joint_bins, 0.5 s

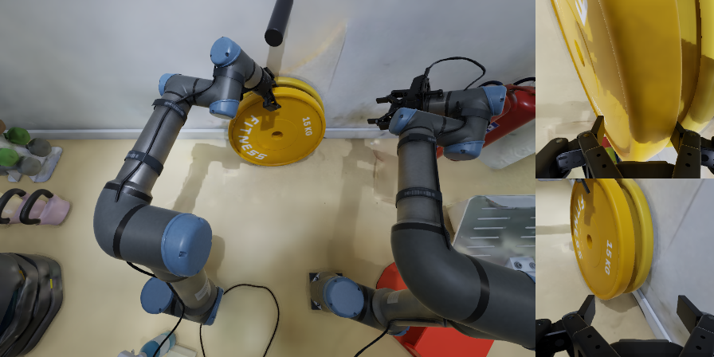R joints -108 -101 -87 -65 141 -78, 605 -426 413, 41 68 -60, 89 -44 12, 88. L joints -102 -112 -68 -64 66 -108, 681 -89 397, 30 -48 -82, 95 8 30, 70. Camera 73 -65 1026, 40 1 -92, 1 -100 -1

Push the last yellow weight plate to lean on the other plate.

128 128 128 128 128 128 255 127 127 127 129 129 128 209
